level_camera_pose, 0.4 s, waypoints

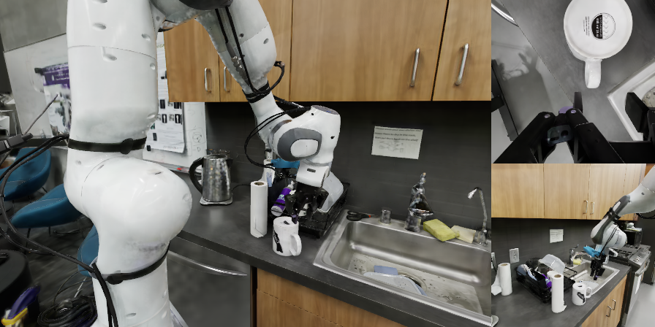R 168 356 708, -9 97 23, 92 0 38, 49. Camera 516, 0 25 97, 100 1 0
R542589427491597523592500538049

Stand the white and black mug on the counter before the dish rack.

R541590427490597523592500538049
